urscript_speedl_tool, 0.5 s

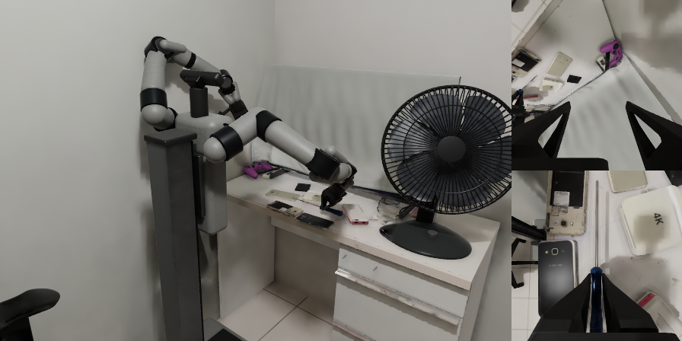R 283 677 1416, -37 87 32, 64 0 77, 17. L -46 385 1665, 34 84 43, -31 -33 89, 89. Camera 715, 0 34 94, 100 0 0

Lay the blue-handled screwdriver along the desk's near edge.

speedl(in_tool([-0.014, 0.001, 0.010, 0.00, 0.00, 0.00]), a=5) # right
rq_move(224) # right
speedl(in_tool([0.000, 0.000, 0.000, 0.00, 0.00, 0.00]), a=5) # left
rq_move(2) # left
